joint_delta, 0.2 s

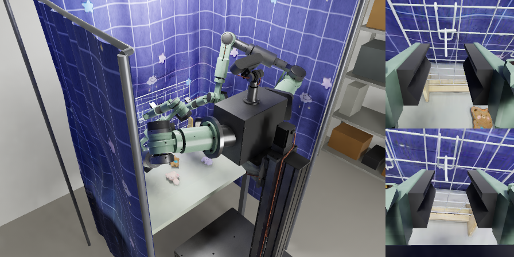R joints 22 96 126 106 47 -66 -31, 535 -102 356, 80 -8 -59, 0 -99 14, 28. L joints 33 95 -38 -115 3 123 -68, 528 152 409, 79 -3 -61, -1 -100 2, 29. Camera -684 852 1265, 63 -53 -56, -65 -76 0

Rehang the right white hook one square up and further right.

R491482502479498530474501 L500498499502500500500501
